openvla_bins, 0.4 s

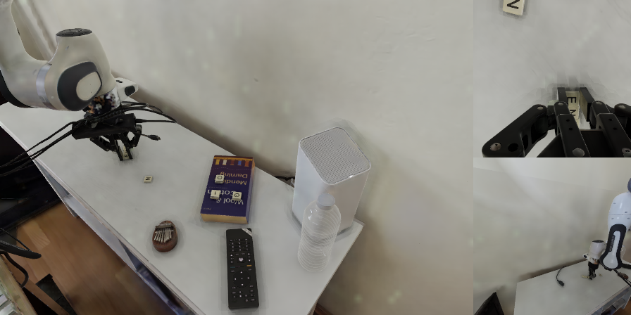R -312 -9 862, 5 72 70, -98 17 -10, 17. Camera 595, -5 -72 -70

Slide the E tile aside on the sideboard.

132 139 111 129 129 128 0
